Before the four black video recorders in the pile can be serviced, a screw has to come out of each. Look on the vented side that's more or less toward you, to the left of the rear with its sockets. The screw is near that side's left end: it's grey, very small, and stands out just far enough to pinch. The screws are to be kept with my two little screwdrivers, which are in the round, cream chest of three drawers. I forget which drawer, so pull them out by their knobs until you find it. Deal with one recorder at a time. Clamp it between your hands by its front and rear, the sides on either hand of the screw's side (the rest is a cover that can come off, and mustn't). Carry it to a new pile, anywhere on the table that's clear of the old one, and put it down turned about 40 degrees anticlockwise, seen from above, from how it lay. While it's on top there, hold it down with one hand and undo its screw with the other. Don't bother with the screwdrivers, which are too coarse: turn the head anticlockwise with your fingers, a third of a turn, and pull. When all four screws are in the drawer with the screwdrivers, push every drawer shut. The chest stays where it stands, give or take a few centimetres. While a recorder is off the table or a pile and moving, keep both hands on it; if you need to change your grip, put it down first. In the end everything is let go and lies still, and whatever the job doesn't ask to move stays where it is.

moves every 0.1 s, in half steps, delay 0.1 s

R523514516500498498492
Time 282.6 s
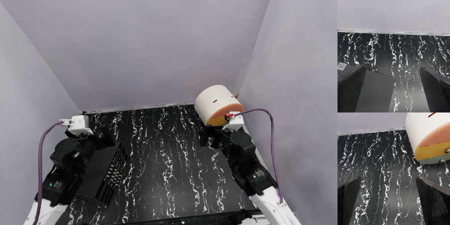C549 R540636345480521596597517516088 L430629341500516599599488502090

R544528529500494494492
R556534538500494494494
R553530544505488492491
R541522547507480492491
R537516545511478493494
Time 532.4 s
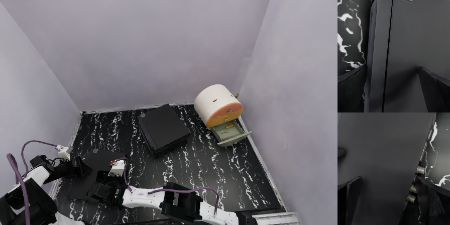C549 R417704319463548580589543515084 L384706330540569561589455492084

R443432490499496540500 L563488482494504472500
R450428505501496538500 L568488479494498470500
R455426515503496538500 L574488473494494468500
R457424517503490538500 L574488471496486468500
R457424515503486540500 L572490469496482466500
R459422519501482542500 L572490467498474464500
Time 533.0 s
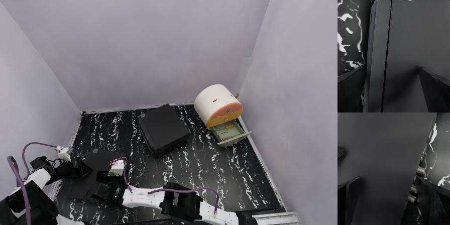C549 R418704320462547580590541518084 L385706330535567565591458494086

R458418521499478544500 L573490465499468462500
R460416527499472544500 L575492465502460464500
R458414527497466546500 L574492471504456464500
R453412519497464546500 L571492481506458468500
R445410506497464546500 L567492493508464470500
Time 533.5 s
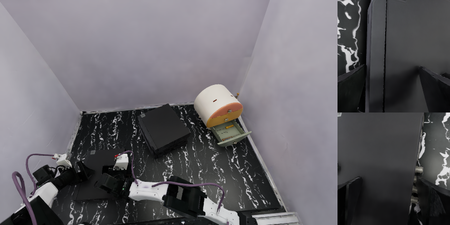C549 R423705329458548577589540523085 L389705325520562576589457512086

R444408496499466546500 L560492500508470474500
R441408482499464544500 L556492504510472477500
R441408476499462544500 L554490504511474479500
R440410474497462542500 L554488506513474479500
R441410476497462542500 L556486508515476481500
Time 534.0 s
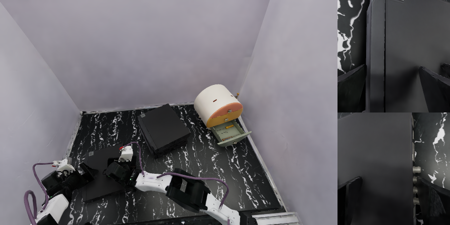C549 R425705336453548574587541528085 L393705324503558582585456528086

R442410474497460540500 L553484512515476483500
R444412474497456540500 L555478516521470485500
R444412474497452538500 L557470520527462486500
R442414472497452538500 L557464524531458486500
R440416466498452536500 L552458528533458484500
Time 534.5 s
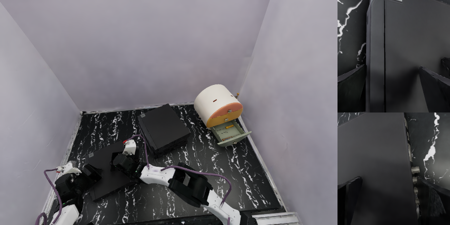C549 R429705346447549570584542534085 L401705324484553583579457543086

R435416453498452536500 L540454529535460484500
R430418441498452536500 L530450530535462484500
R426418435498454536500 L524450530537468484500
R426420433496456536500 L524448532537472484500
R442440438494462530500 L520462531529480486500
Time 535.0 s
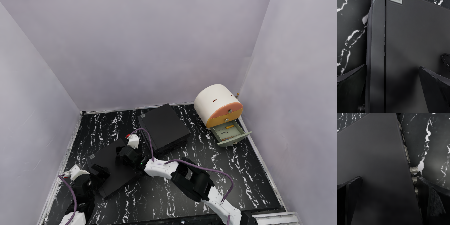C549 R430705349443550565582542540085 L405705324467549580570456556086

R458460445490470523500 L516476529521486489500
R471472454491478519500 L508486525515490491500
R486482467491484513500 L503494518511492493500
R499484478493486512500 L495492510510492495500
R509486487493488510500 L488494503508494497500
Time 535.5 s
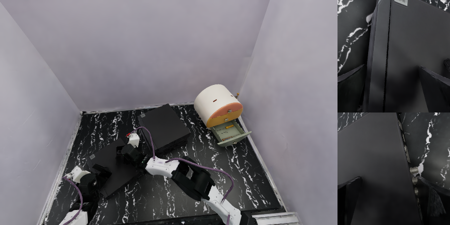C549 R430705350440549563579544542085 L404706325463549579567456560086

R517486491495490508500 L484496497506494496500
R520486497496494506500 L480498493506494498500
R522488498498496504500 L479498491506494500500
R522486501 L479498491506492502500
R522488501 L475500488504492504500
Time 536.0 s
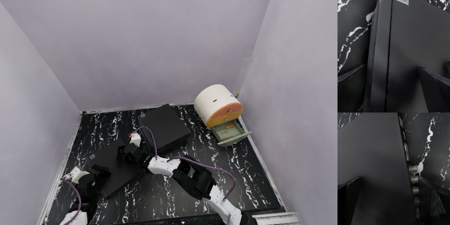C549 R431706349436549560577547543085 L404706324465550580566453558085

R524490504 L471500488504490504500
R524490506 L469500486504490506500
R520490501 L476502492504490506500
R516490499 L486502497502492506500
R514490497 L488502501501490508500
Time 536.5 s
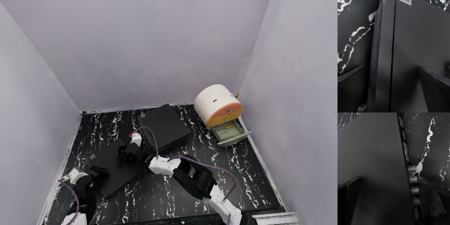C549 R431706350435548559576548544085 L403707324466549580566451558085

R514490499 L486502499501490508500
R514490499 L484500497501490508500
R514490499 L482500495502490506500
R514490497 L482502495500490506500
R514490497 L482502495500490506500
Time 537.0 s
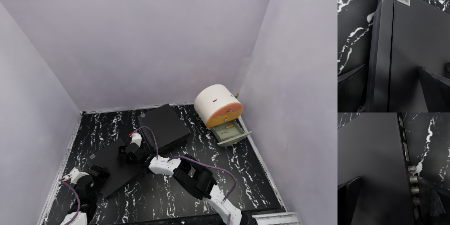C549 R431706350435548559576548544085 L404707324466549580566451557085

R514492499 L482502495500490506500
R512492499 L482502493500490506500
R506492502 L484502493500492506500
R504492504 L486502493500492504500
R502492504 L490502495500494504500
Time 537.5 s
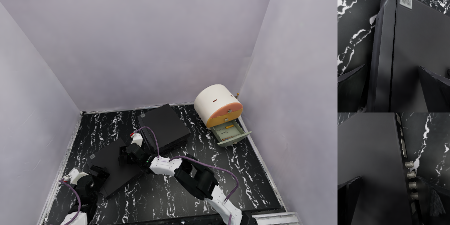C549 R433706349436549559577547544085 L402706324462547580565452559085

R500492504 L494502496
R500492504 L498502498
R498492504
R498492502 L504504498
R496492502 L506504500
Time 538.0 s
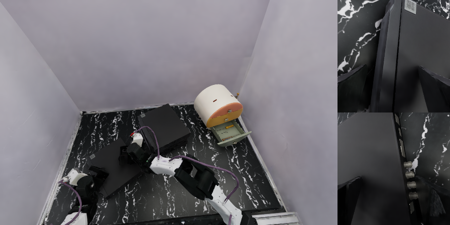C549 R434706349436550559577547543085 L401706324459546579564453561085

R496494502 L506504500
R496494502 L506504500
R496494502 L506504500
R496494502 L506504500
R496494502 L506504500
R490494505500498502500 L510504507
R483494509 L513504515498500498500
R480494505 L517502517
R474494500 L519498519
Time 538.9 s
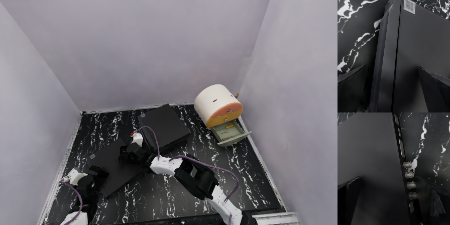C549 R433704350436549560577547543085 L401706325458546579564453561085

R472502492 L521498517
R473512486 L523500518
R462510467496490502500 L530490524503508492500
R453510455494486506500 L534484526507512488500
R444508442493480510500 L536480527509514489500
